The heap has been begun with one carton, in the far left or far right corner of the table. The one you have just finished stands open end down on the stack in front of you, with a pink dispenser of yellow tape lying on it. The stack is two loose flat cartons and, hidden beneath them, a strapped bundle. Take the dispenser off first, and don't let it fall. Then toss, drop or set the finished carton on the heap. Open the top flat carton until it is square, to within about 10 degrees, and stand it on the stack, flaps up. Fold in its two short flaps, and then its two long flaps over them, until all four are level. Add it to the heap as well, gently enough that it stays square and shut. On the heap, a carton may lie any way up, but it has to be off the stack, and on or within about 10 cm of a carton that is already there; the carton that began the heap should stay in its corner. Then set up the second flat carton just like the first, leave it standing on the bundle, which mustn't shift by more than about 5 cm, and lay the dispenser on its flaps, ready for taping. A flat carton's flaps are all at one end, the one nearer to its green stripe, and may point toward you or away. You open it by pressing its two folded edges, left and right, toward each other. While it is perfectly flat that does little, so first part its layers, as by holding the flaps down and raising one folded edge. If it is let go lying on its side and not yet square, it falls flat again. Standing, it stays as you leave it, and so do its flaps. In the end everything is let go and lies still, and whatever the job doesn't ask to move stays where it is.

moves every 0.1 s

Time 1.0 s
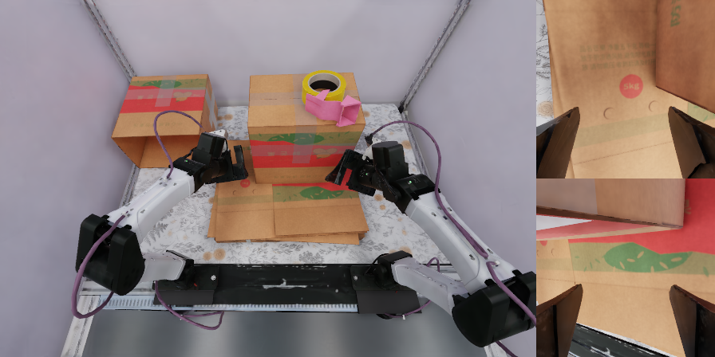C560 R552672348462571560587549497087 L468682359523578559596472500087

R506500486497498499470 L501490507505502501460
R511499472494496498470 L503480514510504502460
R510499473495496498479 L503480514510504501460
R516487469499495499500 L506464523517506501460
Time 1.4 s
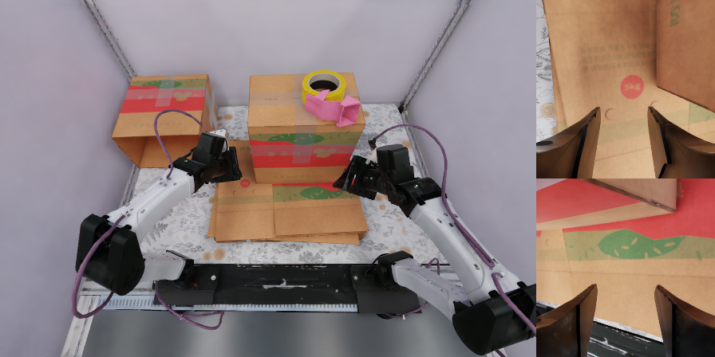C560 R554671342462573557587548495057 L467681359523577559596474497037

R519477468502495500500 L509447531523507500460
R528460477509490499500 L511430540530509499470
R519464486509490499500 L510435535527507498493
R520453498513484498500 L511429536529508499500
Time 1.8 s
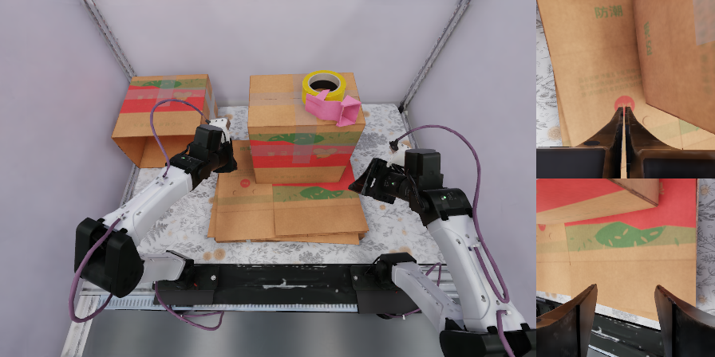C560 R563663337463570561588548498057 L469673365526568568596475488000

R517451512516480496500 L511429535529508499500
R521443526520478495500 L512422539531509499500
R512456523517481496500 L510434532526507498500
R510458525517480495500 L510431533527508498500
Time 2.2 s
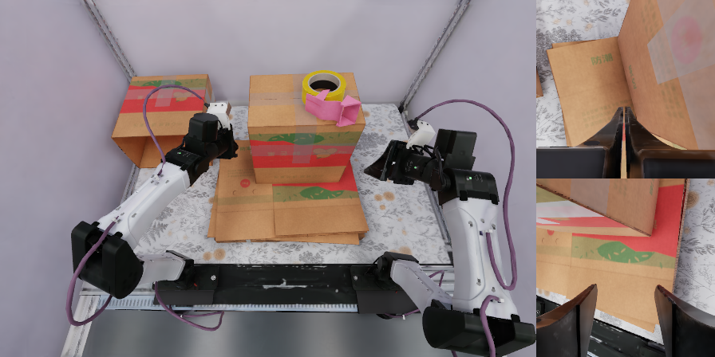C560 R571649344458563565589543516057 L472658374531552579595479476000

R513457526517481495500 L512429533529510499500
R519442534521480495500 L513420538533511499500
R514453527518484496500 L510432532528508499500
R510456524518481495500 L509431533528508499500
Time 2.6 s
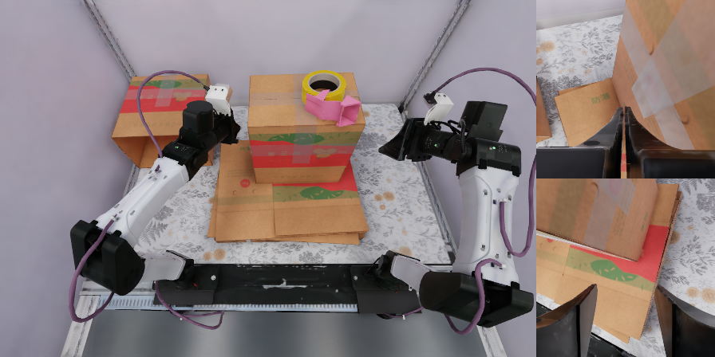C560 R578637355453556568588535532057 L475644382538535586592485465000

R507461519516480496500 L506450523520506499500
R510454523518480496500 L504460518515504499500
R512456524518481496500 L501471510510502498500
R508458519517480496500 L501475507508501498500
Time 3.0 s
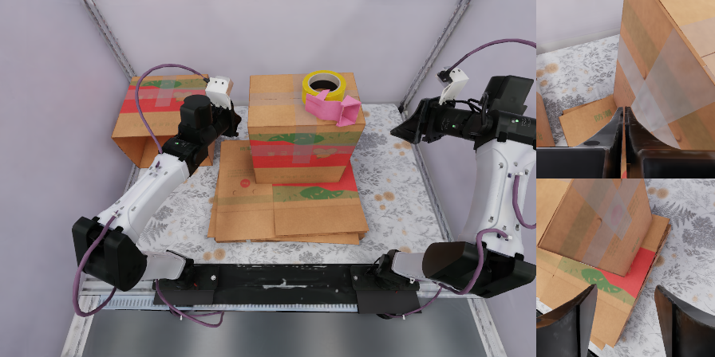C560 R584626363446549569584525548057 L476639385541528587591488461000

R507457517517479497500 L501476507508501498500
R505462513515480498500 L501476507508501498500
R504464513513482499500 L501476507508501498500
R503466512511483500500 L501476507508501498500
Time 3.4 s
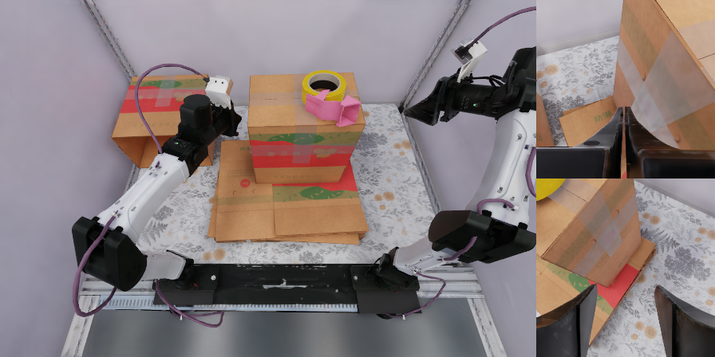C560 R588616370440544567578514561057 L476639385541528587591488461000

R499465518511487499500 L500478506507501498500
R497467522511491499500 L500484505505501499500
R493474519509494499500 L500493503
R478477516508496500500
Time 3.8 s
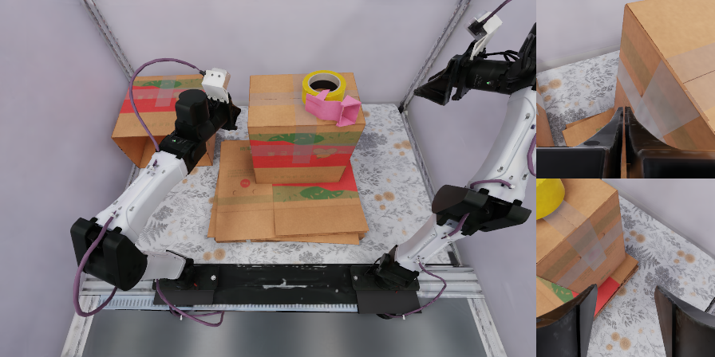C560 R592606379437538567574502568057 L476633387542521588591489459000

R463480514506497501500 L500503500
R454481516505499502500 L500503499
R466479512507501500500 L500502499
R468478509507503500500 L499502499
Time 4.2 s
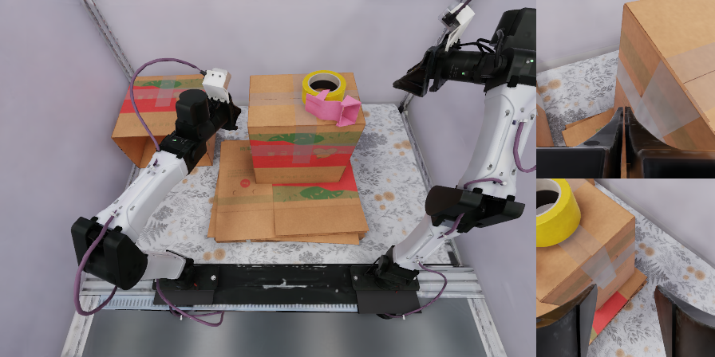C560 R579604384433537565571503571057 L476633387543521588591489459000

R466481505505503500500 L499502499
R457485504503502500500 L499502499
R462486503503500500500 L500502499
R465486503503501500500 L500502499
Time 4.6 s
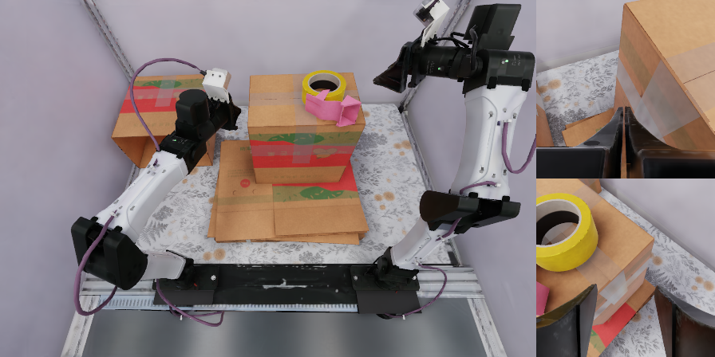C560 R567603386433538563569503572057 L476633387543521588591489459000

R466486505503502500500 L500502499
R461486506503502500500
R464485505504501500500
R471485508505501500500
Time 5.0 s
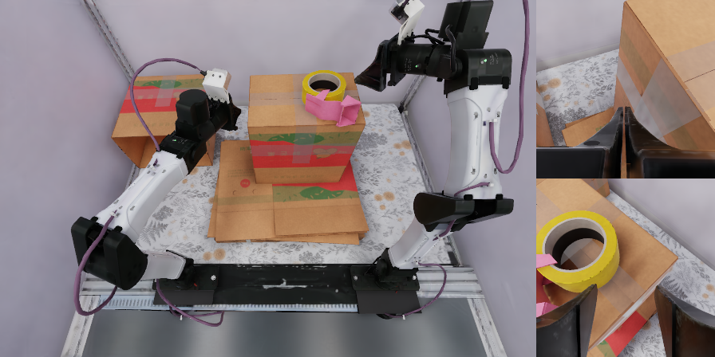C560 R555602385432539562568503573057 L476633387542522588591489459000

R478487511505502501500
R478488511505501501500
R479488509505501501500
R482486508505501501500
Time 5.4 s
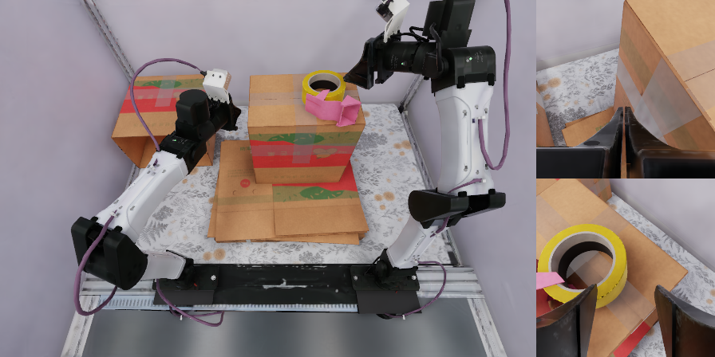C560 R549602387432539562568503573057 L476633387542522588591489459000

R486485507505501501500
R487486506505500501500
R488489504504500501500
R488492502
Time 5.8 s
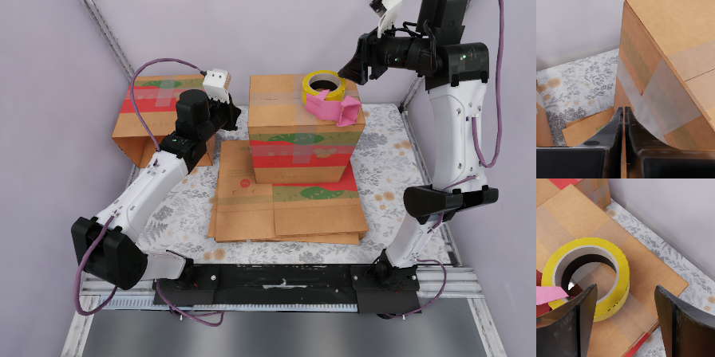C560 R546601389432538563568501573057 L476633387542522588591489459000

R488492502
R490492502503500501500
R493492502
R496493501
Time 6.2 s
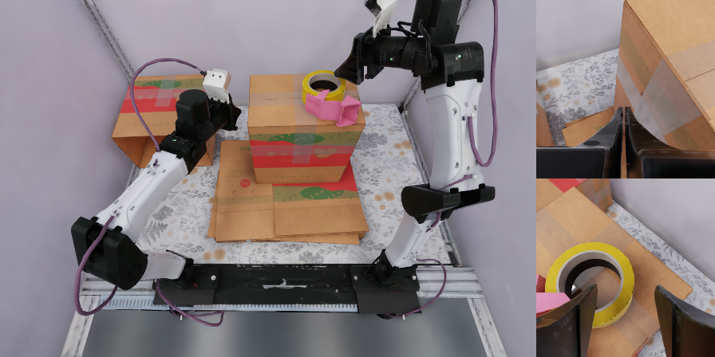C560 R544600389432538563568501573057 L476633387542522588591489459000

R496493501
R496493501
R496493501
R497493501
R498494501
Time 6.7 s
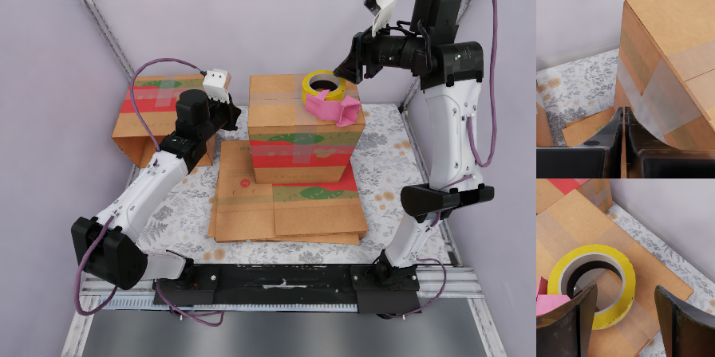C560 R543600389432537563568501573057 L476633387542522588591489459000

R499495501
R499497502
R499498502
hold
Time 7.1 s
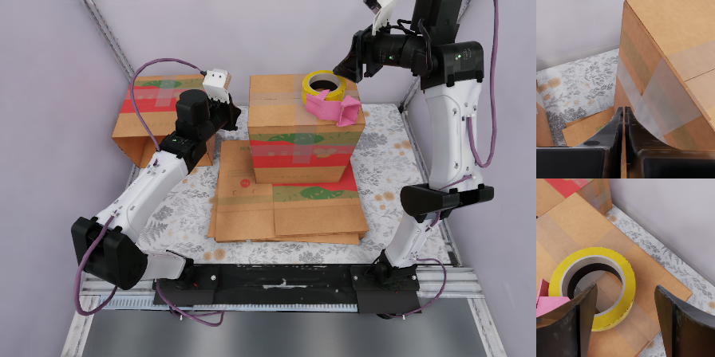C560 R543599390432536564568500573057 L476633387542522588591489459000

hold
hold
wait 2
R498504504499501499500
R495508509
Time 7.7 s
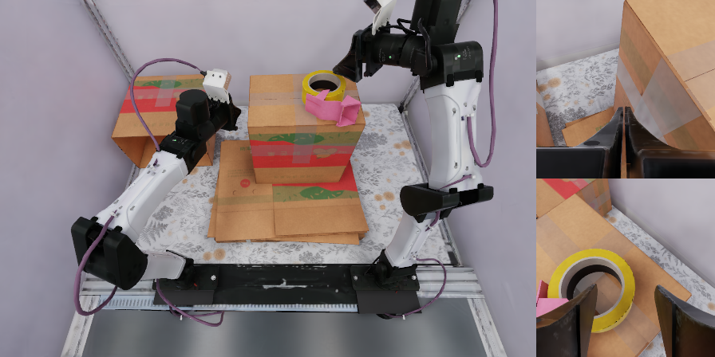C560 R542599390432535564568500573057 L476633387542522588591489459000

R491516512498501497500
R490523513496501496500
R493520510497501496500
R496523508495501495500
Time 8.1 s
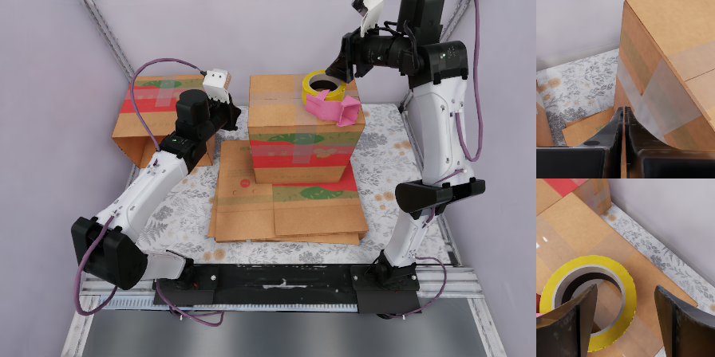C560 R539602393432538563568500573057 L476633387542522588591489459000

R499524506495501494500
R499524504494500494500
R500522501495500494500
R501519498495499494500
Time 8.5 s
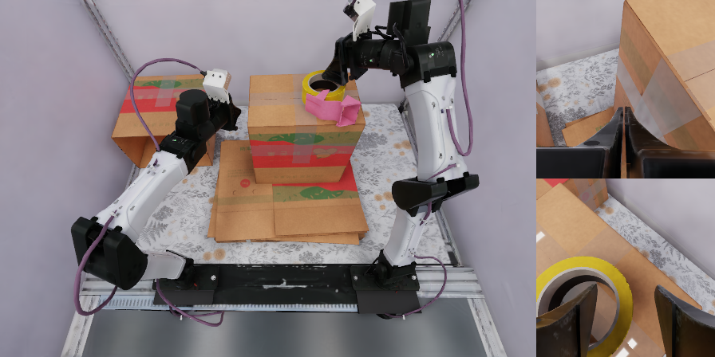C560 R538607396435542563569500572057 L476633387542522588591489459000

R501516496496499495500
R501518496495499495500
R500519497495499495500
R500521497494499495500
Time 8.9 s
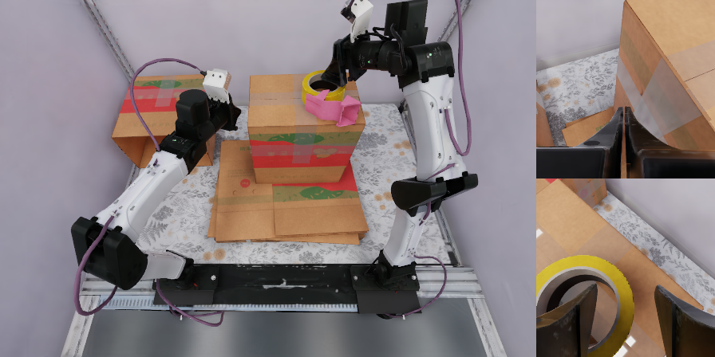C560 R538608396435544563569499572057 L476633387542522588591489459000

R500522498494498495500
R501521498494499495500
R502519497494499495500
R502516496495499496500
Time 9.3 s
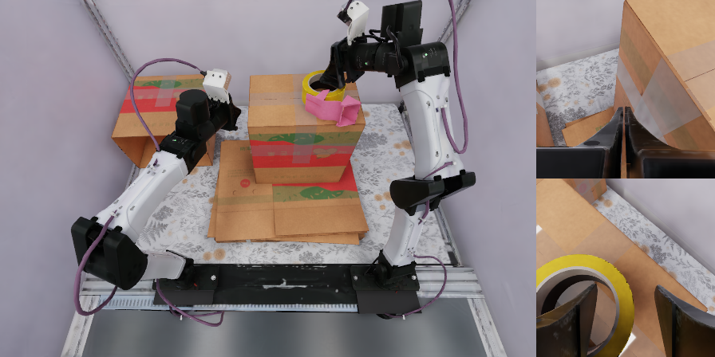C560 R537611396436546561569500572057 L476633387542522588591489459000

R502512495496499497500
R502509495497499497500
R502508495497499497500
R502506495498499498500
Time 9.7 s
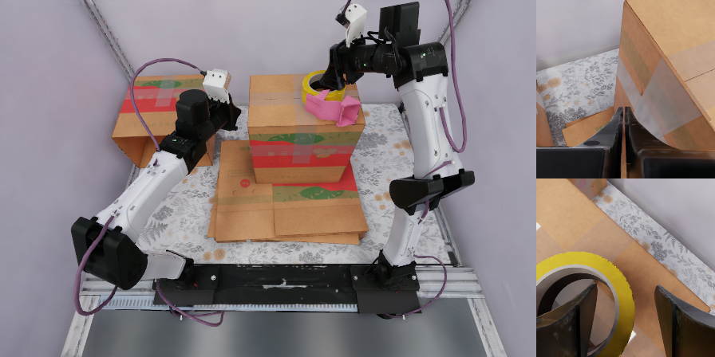C560 R537612396436548561569500573057 L476633387542522588591489459000

R502506496498499498500
R502506496497499498500
R502506496497499499500
R502505496497500499500
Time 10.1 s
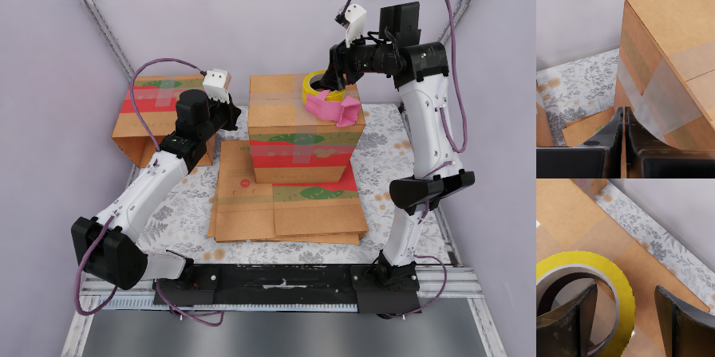C560 R537612396436548560568499573057 L476633387542522588591489459000

R502506497
R501505497
R502505497
R501505497
R501505498
R501504498
R501504498
R501504499
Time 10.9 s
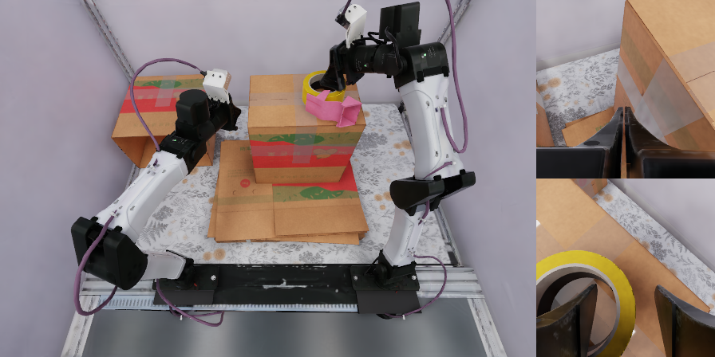C560 R538612395436548560568499573057 L476633387542522588591489459000

R501504499
R501504499
R500504499
R500504500
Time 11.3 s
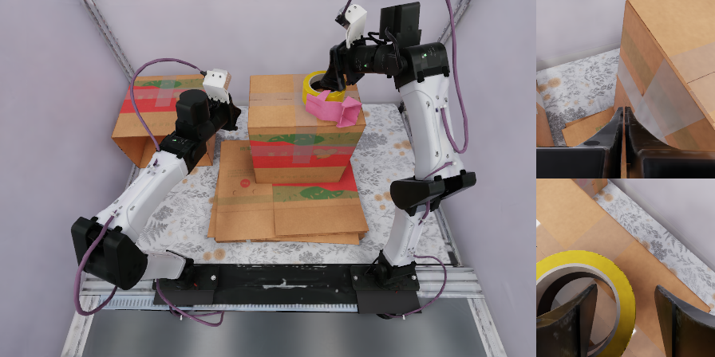C560 R538612395436548560568499573057 L476633387542522588591489459000

R500504500
R501504500
R500504500
R500504500498500500460
R500504500498500500460
R501503501499500499460
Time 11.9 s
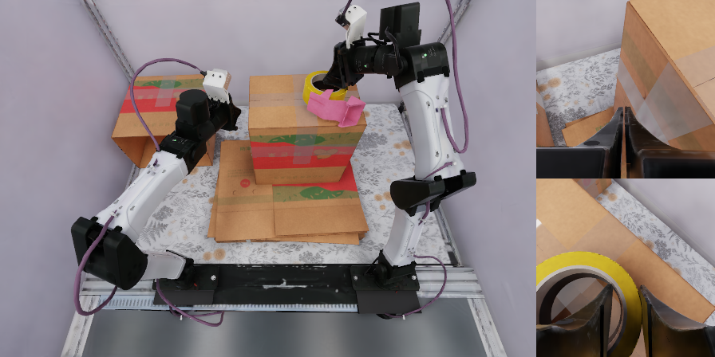C560 R537613394435548559568501574026 L476633387542522588591489459000

R501503503500500499474
R500503503500500498474
R501503503500500499474
R501503503
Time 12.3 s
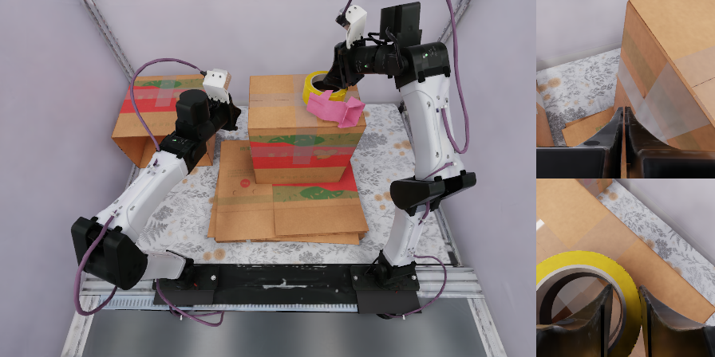C560 R537612394435549558568501574026 L476633387542522588591489459000

R501503505
R499503505
R499502505501500500490
R498492506504500503490
R497483507506500506490
R497469506509500510490
R496454507513500514490
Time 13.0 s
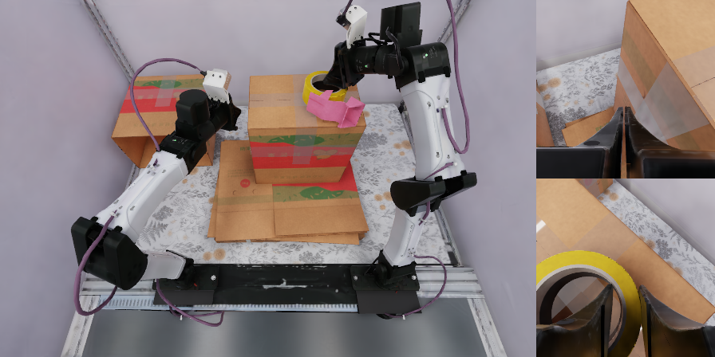C560 R537612394435548558568503574025 L476633387542522588591489459000

R498444506516500516490
R499434504520500517490
R496436502520499515490
R494437500521499513490
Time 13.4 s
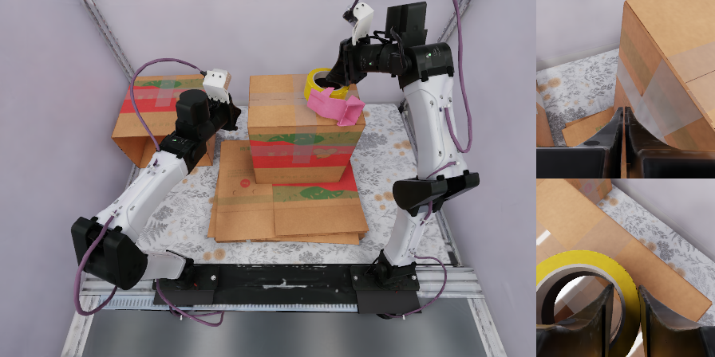C560 R539611395434546560570507571024 L476633387542522588591489459000

R493438499521498511490
R493438498521498511490
R493439499521498511490
R493439499521498511490
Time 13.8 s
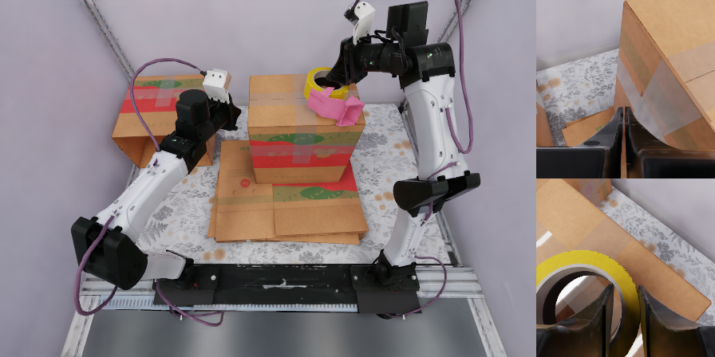C560 R539611395434545560570507571024 L476633387542522588591489459000

R493441499521498510490
R494448502519498509490
R495458506517498507490
R496468510514499505490
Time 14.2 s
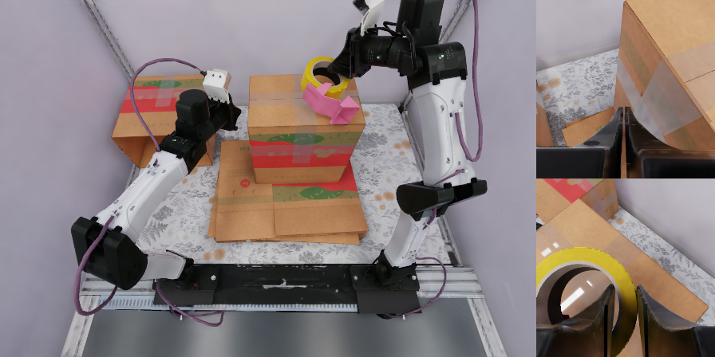C560 R537601392430535562568506573021 L476633387542522588591489459000

R498478512512500503490
R499485512510501501490
R500492512507501500490
R500497509504501500490
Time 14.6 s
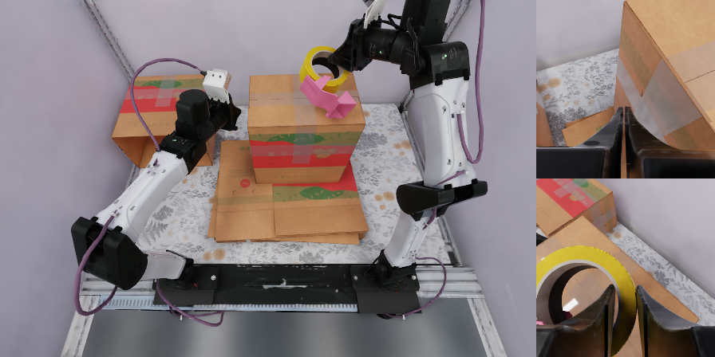C560 R537596393429528564567502574021 L476633387542522588591489459000

R501501508
R501503507
R501505506
R501507505
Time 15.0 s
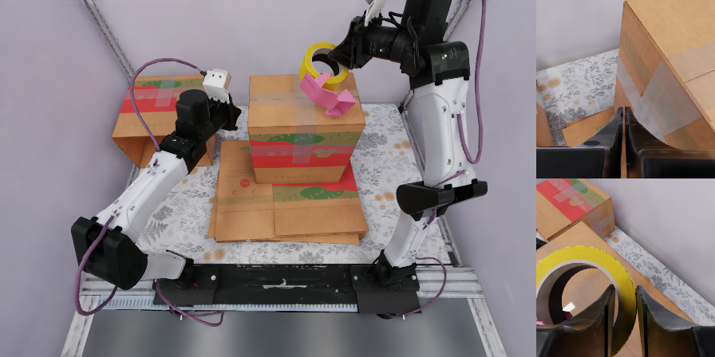C560 R537594394428526565567500574021 L476633387542522588591489459000

R502508504
R502507504
R501507504
R501507503
R500505502
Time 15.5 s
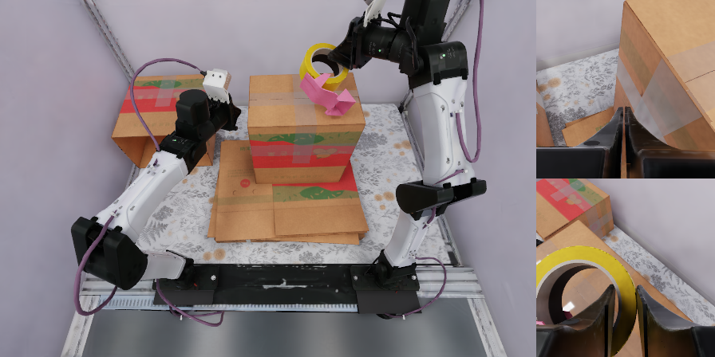C560 R537595395429527565568500574021 L476633387542522588591489459000

R500503500
hold
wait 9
R507498494501500500490
R515496490503500500490
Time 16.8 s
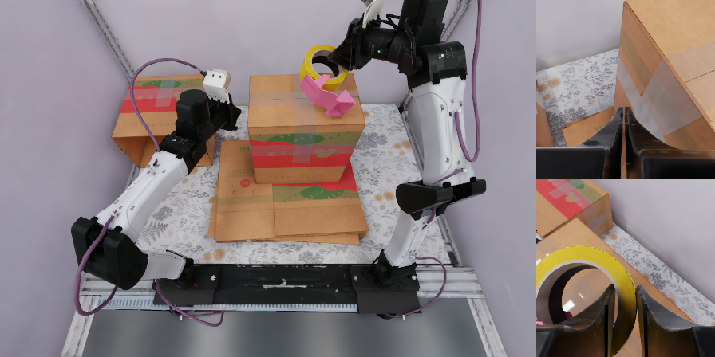C560 R537596395429528565568501573021 L476633387542522588591489459000

R526499482502501500490
R534492472504501501490
R531483468507500501490
R531487466505499501490
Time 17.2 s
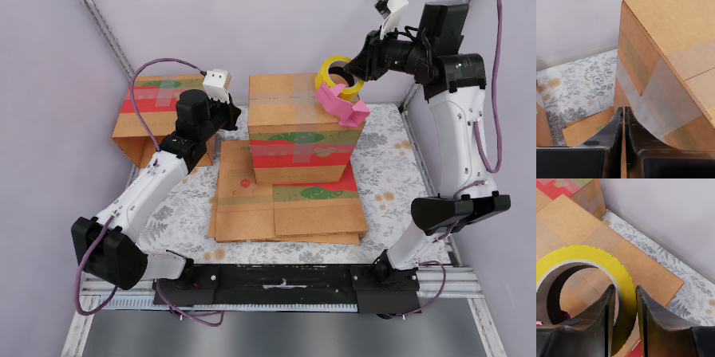C560 R547601391434532567572503569020 L476633387542522588591489459000

R528490469505498501490
R530498469503498501490
R522498476503497501490
R522497474503497501490
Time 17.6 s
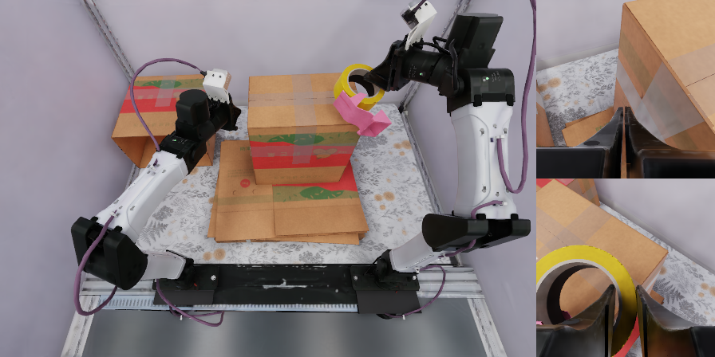C560 R560601383436532570575503566020 L476633387542522588591489459000

R522497472502496501490
R528502467500497501490
R521501472
R519504469499497502490
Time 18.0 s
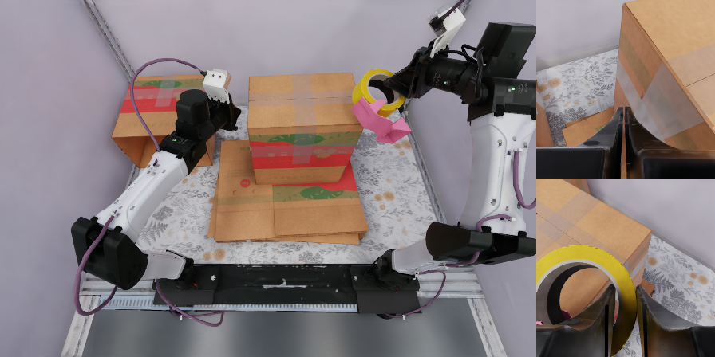C560 R570601378439531573577501564020 L476633387542522588591489459000

R518506467498496502490
R525511464497497502490
R519507470497497502490
R517508470497497502490
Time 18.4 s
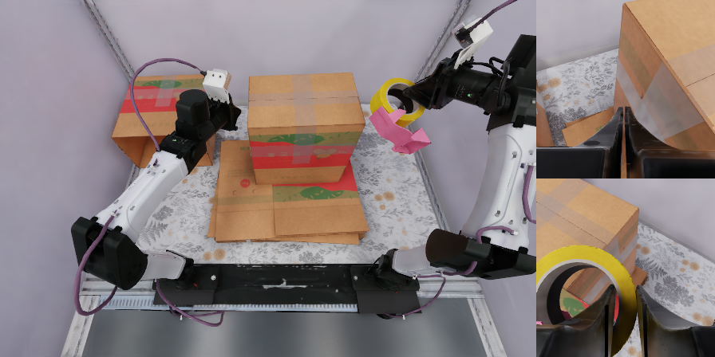C560 R580602371442532575579501561020 L476633387542522588591489459000

R516509470497496503490
R524511467496498504490
R517509472497498504490
R516508474497498504490
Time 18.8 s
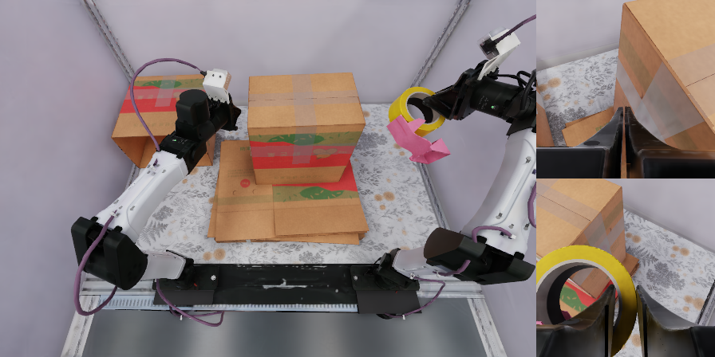C560 R591604365447533578583500556020 L476633387542522588591489459000

R517506476498499504490
R524505476498501504490
R522502480499502504490
R519508488499502504490
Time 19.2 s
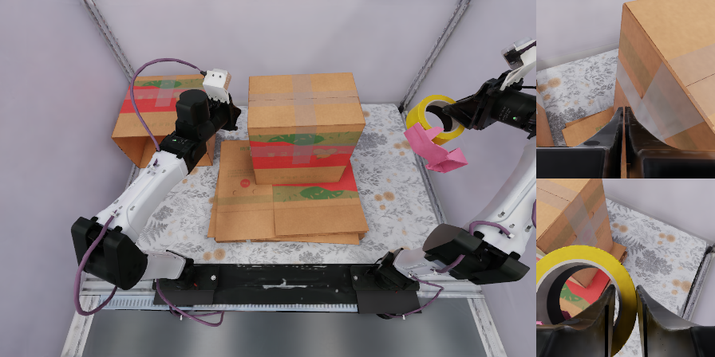C560 R602606360454535582587498549020 L476633387542522588591489459000

R518517495497504505490
R524524499497508506490
R520521500497507506490
R517522507498510504490
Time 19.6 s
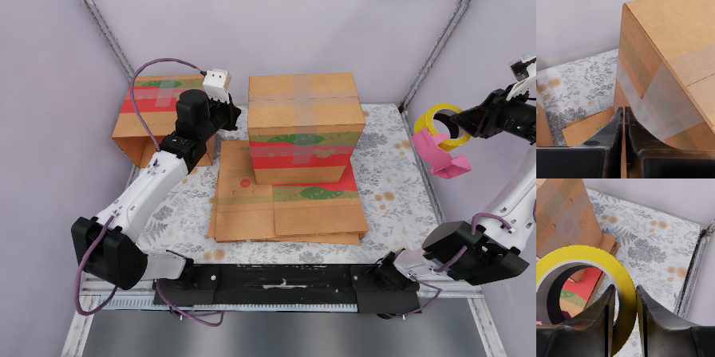C560 R610612360459537584590503543020 L476633387542522588591489459000

R513522513498512502490
R512527516497514503490
R515529520497517502490
R518529524498518502490
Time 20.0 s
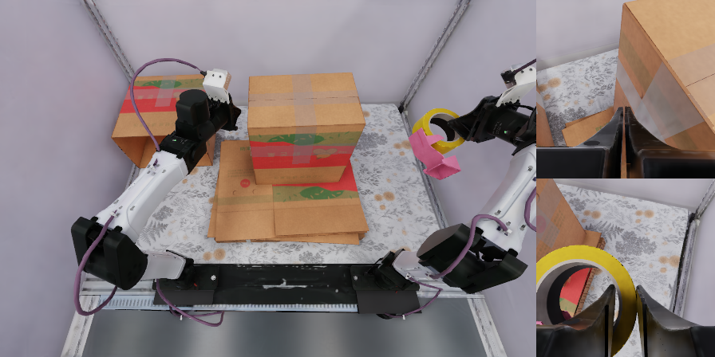C560 R615623364472540587596505529020 L476633387542522588591489459000

R520529524498519501490
R521528524498520501490
R521528525499520500490
R520527524499520500490
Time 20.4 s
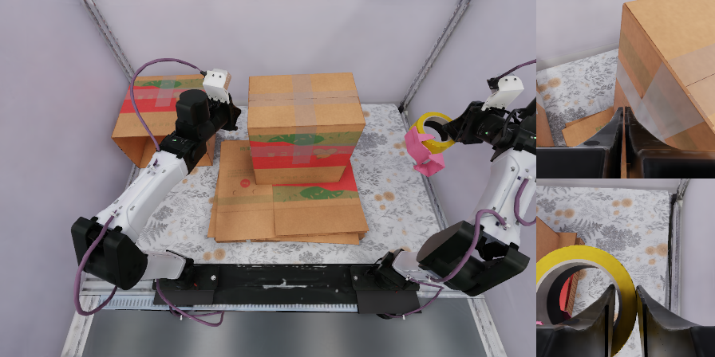C560 R621634370487545588599506511020 L476633387542522588591489459000

R521529524499520500490
R522529526499521500490
R523531526499520500490
R524535527498520501490
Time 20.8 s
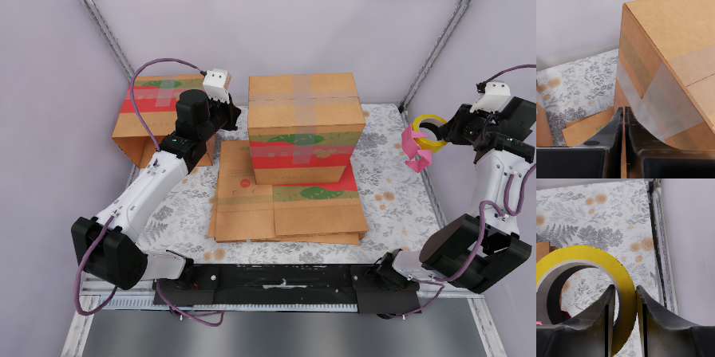C560 R627644376503549587600505493020 L476633387542522588591489459000

R524537527497520501490
R522534526498520500490
R522533527499520499490
R523533526499521499490
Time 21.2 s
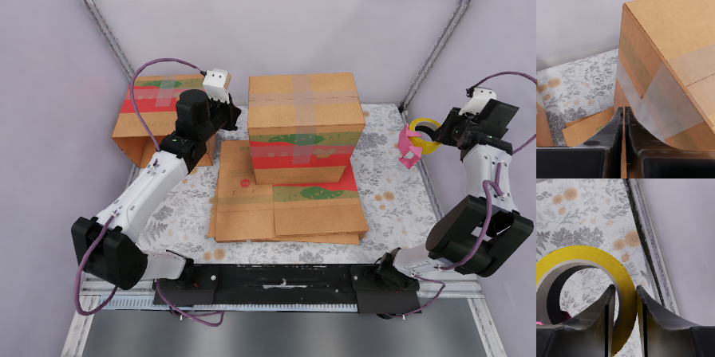C560 R633657382517555582597504476020 L476633387542522588591489459000

R525530525500522499490
R525531525500523499490
R524529524500522498490
R521525522501520498490
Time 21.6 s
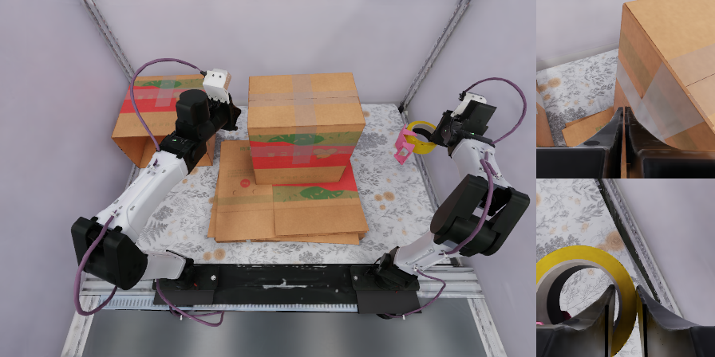C560 R639669388532560573591502459020 L476633387542522588591489459000

R518516519502517498490
R516507518504514498490
R513499518505512497490
R511495520506510497490
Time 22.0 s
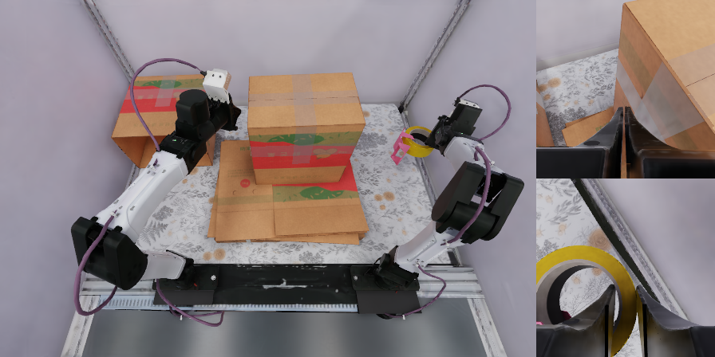C560 R643678390540564566586500448020 L476633387542522588591489459000

R509493520506508497490
R508492518506507498490
R507491516506506498490
R506491516505506498490
